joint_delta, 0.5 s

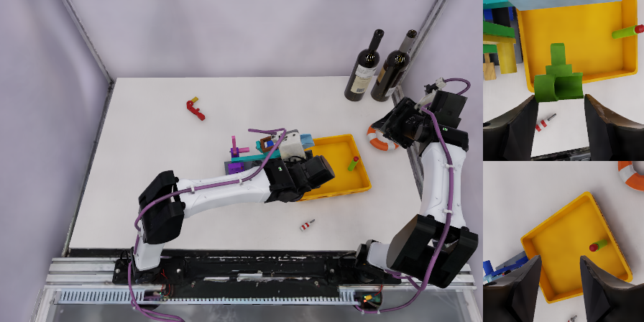R joints -23 75 68 -38 -24 21, 342 -355 236, 75 13 -64, -30 -80 -52, 41. L joints -71 113 96 -40 -35 -72, 228 -137 165, 69 -24 -68, 5 -93 37, 43. Camera -170 12 970, 49 3 -87, 1 -100 -3

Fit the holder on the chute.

R500500500500500500501 L517507517534484511457
